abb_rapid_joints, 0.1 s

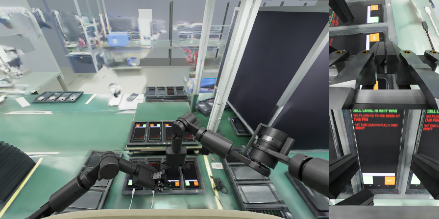R joints -31 104 32 -43 42 91 46, 484 -57 33, -1 0 -100, 2 -100 0, 76. L joints -102 -92 142 -98 -35 70 41, 411 -21 45, 0 -71 -71, -100 4 -5, 3. Torso joints 93. Base. Camera 113 0 753, 80 0 -61, 0 -100 0
T_ROB_R: MoveAbsJ [-30.7,104.1,32.1,-42.5,41.7,91.4,46.0], vmax, fine, tool0;
T_ROB_R: g_MoveTo 76.0;
T_ROB_L: MoveAbsJ [-102.1,-91.5,141.5,-98.0,-35.3,69.8,41.0], vmax, fine, tool0;
T_ROB_L: g_MoveTo 2.6;
Set_torso [93.0];
Set_base [0.0,0.0,0.0];

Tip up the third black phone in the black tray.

T_ROB_R: MoveAbsJ [-30.7,104.5,32.2,-41.6,41.5,90.9,45.7], vmax, fine, tool0;
T_ROB_R: g_MoveTo 77.6;
T_ROB_L: MoveAbsJ [-102.3,-91.5,141.3,-97.4,-35.6,69.5,41.4], vmax, fine, tool0;
T_ROB_L: g_MoveTo 5.0;
